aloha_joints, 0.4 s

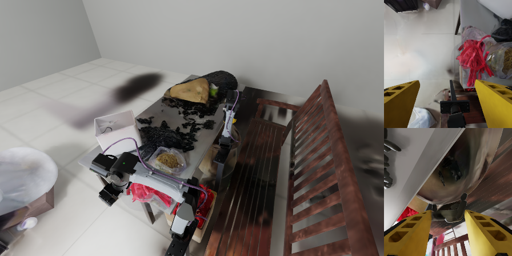R joints -80 107 75 -62 0 -34, 56 -624 65, -1 7 -100, -72 -69 -4, 52. L joints 12 78 97 -84 6 12, 274 351 309, 44 -2 -90, -3 -100 1, 93. Camera -168 540 950, 35 -68 -64, -89 -45 0
[0.208, 1.361, 1.696, -1.468, 0.106, 0.213, 1.00, -1.394, 1.869, 1.315, -1.087, -0.003, -0.591, 0.56]

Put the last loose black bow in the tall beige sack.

[0.208, 1.361, 1.696, -1.468, 0.106, 0.213, 1.00, -1.410, 1.814, 1.299, -1.071, 0.009, -0.691, 0.78]
